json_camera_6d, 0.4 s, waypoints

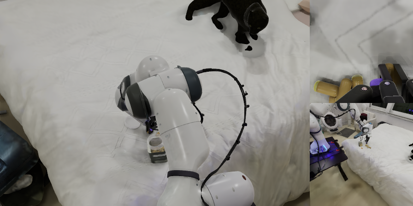R -21 111 1994, 0 73 68, -69 -49 53, 9. Camera 1454, 0 -74 -68
{"arm": {"position": [-0.021, 0.111, 1.994], "rotation": [-0.722, 0.472, -0.506, -0.692, -0.488, 0.532], "gripper": 0.009}}

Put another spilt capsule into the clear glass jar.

{"arm": {"position": [-0.018, 0.054, 1.922], "rotation": [-0.599, 0.578, -0.554, -0.798, -0.378, 0.469], "gripper": 0.000}}
